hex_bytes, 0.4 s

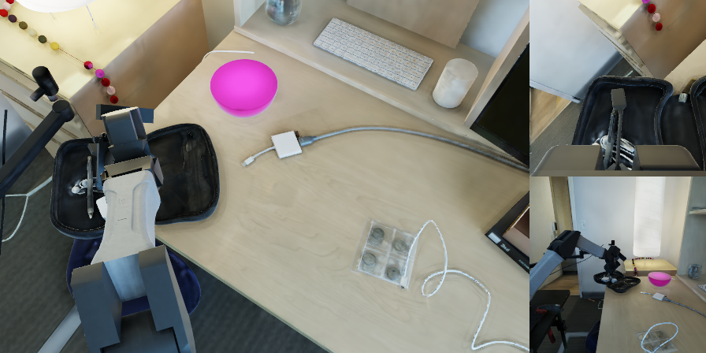R -312 715 405, -61 62 50, 79 52 31, 3. Camera 774, 0 87 50, 100 0 0

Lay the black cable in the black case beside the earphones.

7EB8027FA807802809FFF
